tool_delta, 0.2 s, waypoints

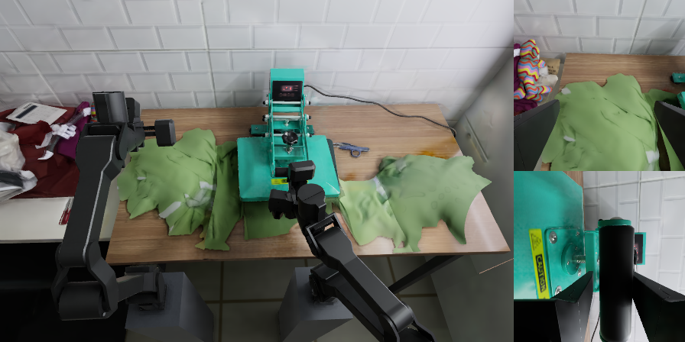R 98 704 459, -19 24 95, 1 -97 25, 31. L -286 601 524, -3 63 78, 100 -1 4, 86. Camera 895, 0 83 55, 100 0 0

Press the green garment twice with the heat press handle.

R499491502505499499499 L500500500500500500501
